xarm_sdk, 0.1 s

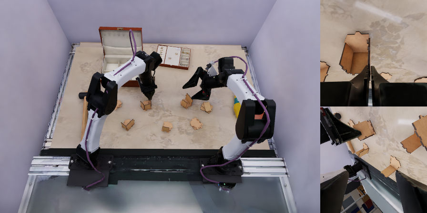R 321 -148 153, 23 75 -63, -19 -60 -78, 80. L 329 49 70, -1 -1 -100, 36 -93 1, 3. Camera -193 -7 960, 47 0 -88, 3 -100 2
right.set_servo_cartesian([320.8, -148.2, 153.2, -128.8, 0.3, -17.1])
right.set_gripper_position(778)
left.set_servo_cartesian([329.2, 49.2, 70.1, 179.5, 0.6, 21.1])
left.set_gripper_position(25)

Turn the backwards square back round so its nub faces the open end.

right.set_servo_cartesian([321.0, -148.2, 153.0, -128.8, 0.3, -17.1])
right.set_gripper_position(777)
left.set_servo_cartesian([325.9, 52.0, 65.7, 179.9, 0.9, 21.8])
left.set_gripper_position(0)
